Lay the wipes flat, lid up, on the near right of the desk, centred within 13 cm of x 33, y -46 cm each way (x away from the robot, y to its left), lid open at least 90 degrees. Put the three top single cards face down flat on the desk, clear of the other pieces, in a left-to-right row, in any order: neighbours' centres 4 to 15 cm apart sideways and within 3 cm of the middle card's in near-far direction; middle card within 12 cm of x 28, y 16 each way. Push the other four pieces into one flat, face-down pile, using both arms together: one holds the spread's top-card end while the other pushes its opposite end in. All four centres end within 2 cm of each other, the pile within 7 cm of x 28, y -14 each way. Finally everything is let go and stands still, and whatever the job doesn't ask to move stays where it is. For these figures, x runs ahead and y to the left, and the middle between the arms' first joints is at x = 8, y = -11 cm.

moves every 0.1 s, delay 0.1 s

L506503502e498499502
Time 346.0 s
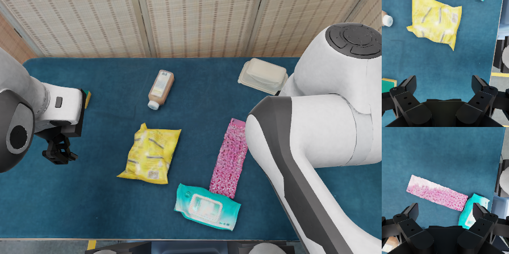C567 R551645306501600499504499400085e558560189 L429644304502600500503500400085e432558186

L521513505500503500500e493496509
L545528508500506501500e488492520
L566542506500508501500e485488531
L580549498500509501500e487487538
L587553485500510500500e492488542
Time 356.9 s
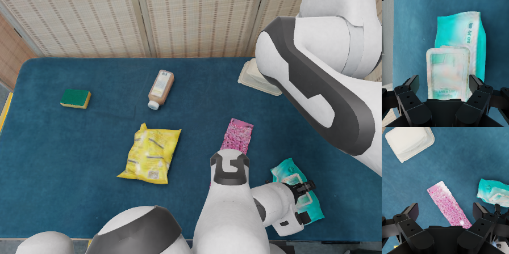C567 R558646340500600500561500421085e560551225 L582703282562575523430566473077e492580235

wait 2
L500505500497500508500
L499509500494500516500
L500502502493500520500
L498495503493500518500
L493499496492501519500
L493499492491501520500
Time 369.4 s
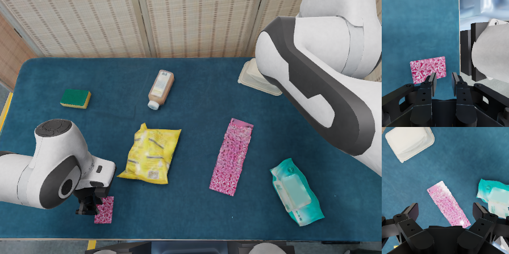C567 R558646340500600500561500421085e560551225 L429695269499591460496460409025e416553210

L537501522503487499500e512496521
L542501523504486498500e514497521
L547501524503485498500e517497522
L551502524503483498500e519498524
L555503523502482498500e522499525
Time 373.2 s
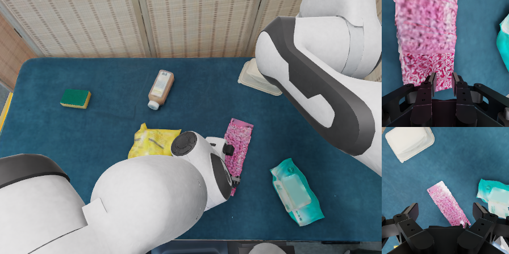C567 R558646340500600500561500421085e560551225 L529714288541590487586457472025e467564246

L499506499
L498506494
L496505488
L494503480
L492501477
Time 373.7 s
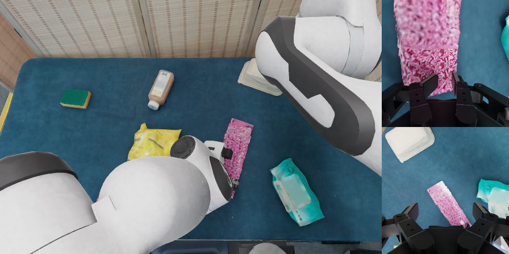C567 R558646340500600500561500421085e560551225 L528716285541590487586457473025e468565247

L488500473
L485501470
L477500476500505500500
L472499483501509500500
L467499490500513500500
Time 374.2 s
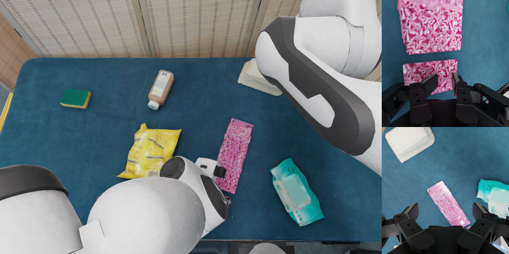C567 R558646340500600500561500421085e560551225 L520716272540590486585457468025e465562242

L466499492499516500500
L466500493499517501500
L465500495499517500500
L465500494499518500500
L465499495499517500500
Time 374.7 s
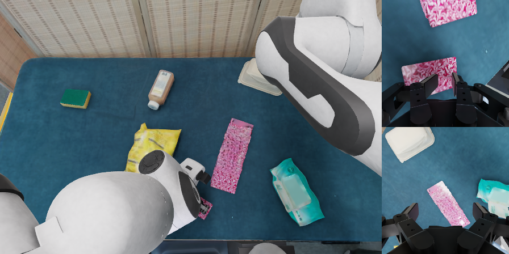C567 R558646340500600500561500421085e560551225 L504717269534590475571457444025e458559241

L465499497500517501500
L466499496500517500500
L465499497499517500500
L464499497499517500500
L464499498499517501500
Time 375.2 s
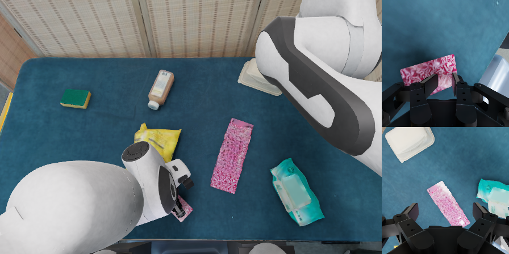C567 R558646340500600500561500421085e560551225 L486716267525590465550457424025e451557242

L465499498500517501500
L465500498500517501500
L465499498499517500500
L465499498499517500500
L465499500500516500500
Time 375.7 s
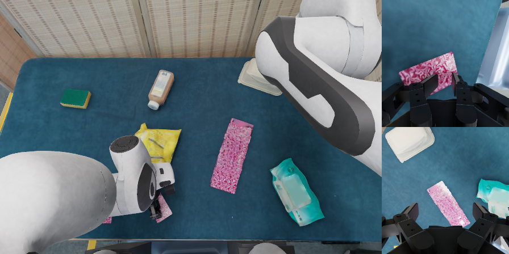C567 R558646340500600500561500421085e560551225 L469716266512590459523457413025e446556242

L465499499500517501500
L465500499500517501500
L465499500500517501500
L464499500500516500500
L471499499500510500500
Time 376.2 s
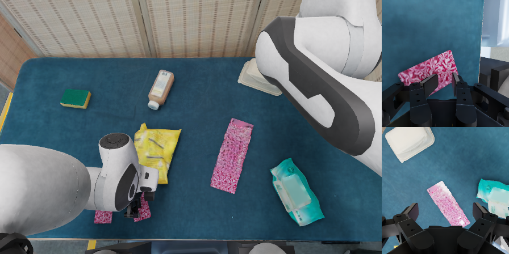C567 R558646340500600500561500421085e560551225 L451716267498590457495457410025e441555242

L479500499500504500500
L491500499
L497500499
L500488499
L500476499
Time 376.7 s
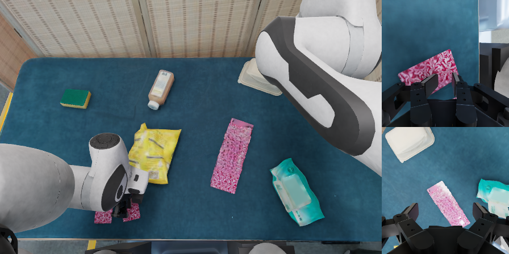C567 R558646340500600500561500421085e560551225 L444716267496590458489457410025e436554240

L499464499
L497463498
L497465498
L499466498
L499479498
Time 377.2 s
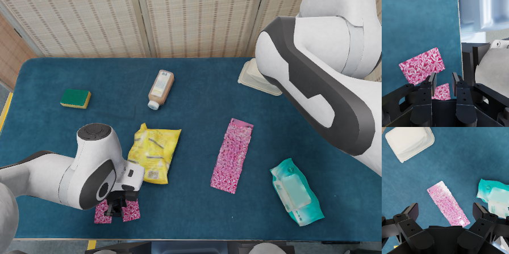C567 R558646340500600500561500421085e560551225 L445699267496591458489458410025e423552220

L498493499
L498503499
L498503500
hold
hold
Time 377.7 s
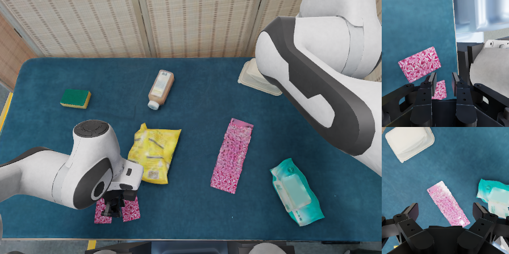C567 R558646340500600500561500421085e560551225 L444696266496590458489457410025e420552215

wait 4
L502500501e501500501
L508500504501497500500e503499504
L518500508501493499500e506499509
L528501512502489499500e510498514
L535502516502487499500e514498519
